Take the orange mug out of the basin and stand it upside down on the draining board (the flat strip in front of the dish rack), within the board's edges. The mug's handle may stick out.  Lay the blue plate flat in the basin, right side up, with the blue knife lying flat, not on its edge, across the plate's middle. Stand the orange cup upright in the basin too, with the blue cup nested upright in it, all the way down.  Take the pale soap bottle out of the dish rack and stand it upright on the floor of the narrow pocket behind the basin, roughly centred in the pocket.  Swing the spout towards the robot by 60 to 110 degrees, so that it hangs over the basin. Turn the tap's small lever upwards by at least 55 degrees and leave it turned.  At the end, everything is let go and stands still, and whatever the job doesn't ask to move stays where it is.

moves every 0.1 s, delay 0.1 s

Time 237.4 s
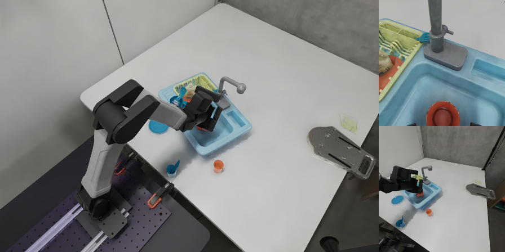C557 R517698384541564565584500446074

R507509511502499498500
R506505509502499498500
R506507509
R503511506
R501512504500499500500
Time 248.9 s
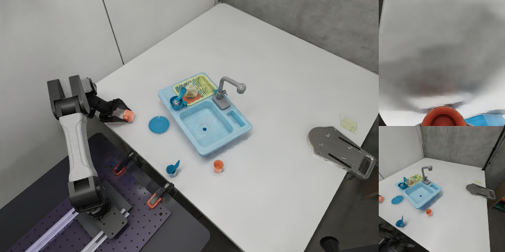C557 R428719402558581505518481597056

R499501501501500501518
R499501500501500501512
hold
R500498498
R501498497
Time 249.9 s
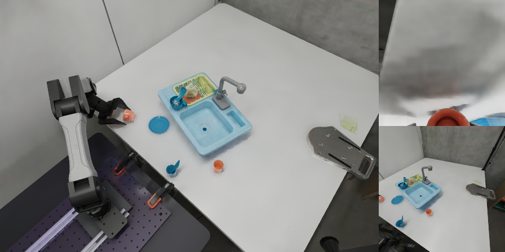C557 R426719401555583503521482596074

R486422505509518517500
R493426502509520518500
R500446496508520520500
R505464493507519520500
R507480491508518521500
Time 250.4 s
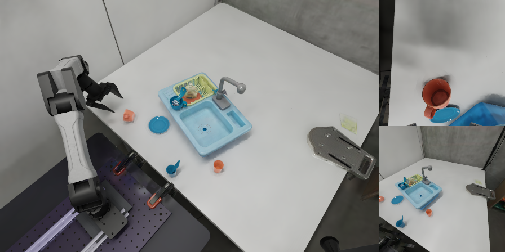C557 R420699404538592504541479589074

R505490492509516522500
R501494499513515523500
R499493508517515524500
R499490513519515524500
R500489516521515524500
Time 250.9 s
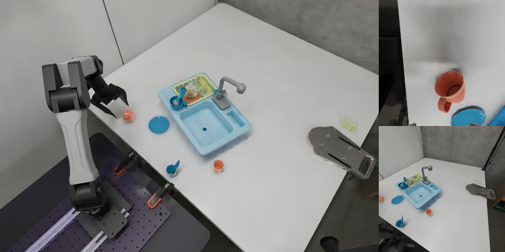C557 R425701396516599502561489578074

R500489517521515523500
R501489517520514523500
R500489517520514523500
R500488517519512521500
R499486517516510517500
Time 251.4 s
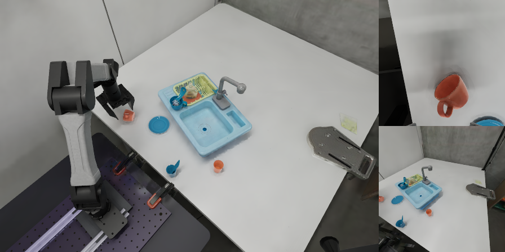C557 R427704394491598516576497564074

R498485518515508514500
R498486517513507512500
R500486513512507511500
R503486512511507509500
R503484512504526513500
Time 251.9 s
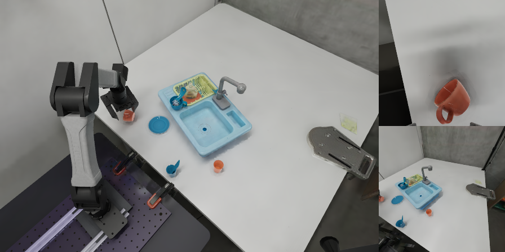C557 R428707395478594526582504558074

R501482513497544518500
R500481514491559523500
R500481514488567525500
R499484514485570526500
R498489509483572527500
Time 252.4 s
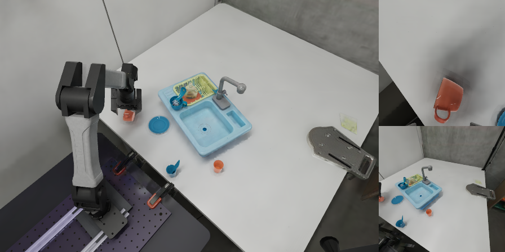C557 R428705396475592532597525506074

R497492509482572528500
R497495508481573529500
R497498505480573530500
R497499503479573530500
R499496505480573529500
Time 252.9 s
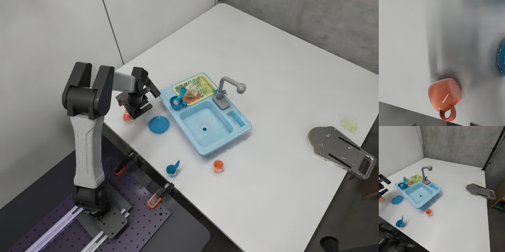C557 R428704398475591532555541427074

R500492510481573528500
R503488513489554520500
R505482517496535512500
R507478520503519505500
R507478519505511502500
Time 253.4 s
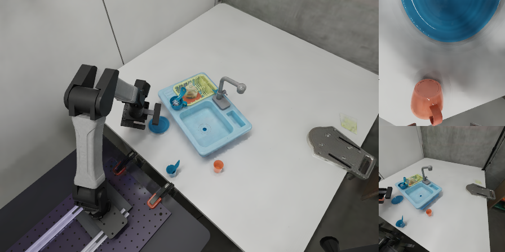C557 R426708396473592527489525404074

R507479515505507501500
R506481512505505500500
R505483510504504500500
R503489507503502500500
R501497502
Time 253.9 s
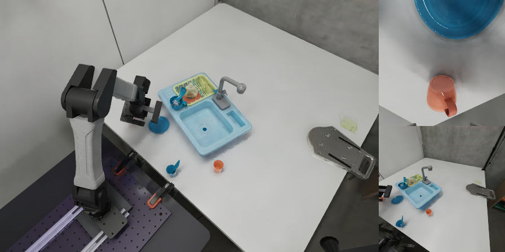C557 R428702400474591534480529406074

R500502499
R500503499
R500502499
R500502499
R500502499
R500502499
R500502499
R500502499
R500502499
R500502499
R500502499
R500502499
R499502499
R499502499
R499502499
R499502499
R499503498
R499503497
R499503497
R500517500498502500500
R501528502497505500500
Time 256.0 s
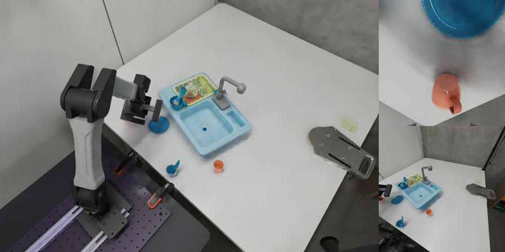C557 R428702401474590534480529406074

R502527503498505500500
R500522511501504499500
R499514520505503498500
R498513524506502497500
R498512523506502497500
